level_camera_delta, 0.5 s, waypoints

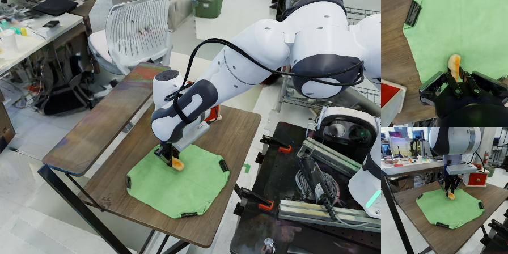R -60 856 803, 1 100 0, -65 1 -76, 29. Camera 874, 0 66 75, 100 0 0

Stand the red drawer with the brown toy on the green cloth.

R497498504501499501526
